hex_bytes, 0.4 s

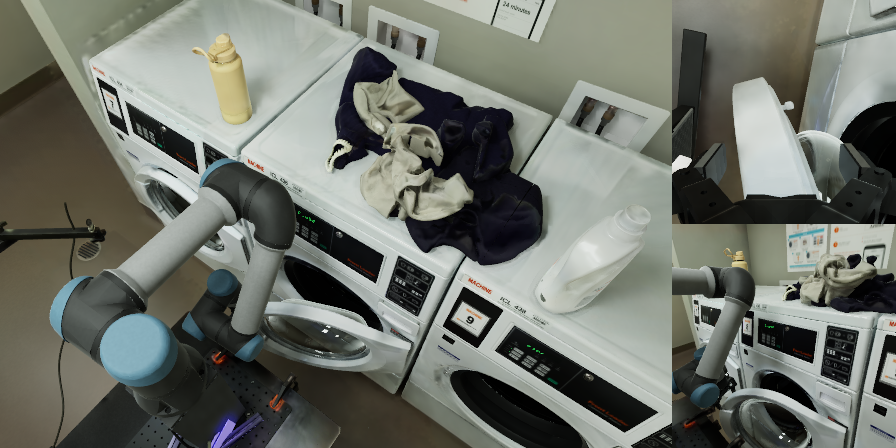R -292 1439 621, 8 98 16, 41 -17 89, 85. Camera 1017, 0 83 55, 100 0 0

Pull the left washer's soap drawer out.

AEA9FB4B270A8D3B3E1C4
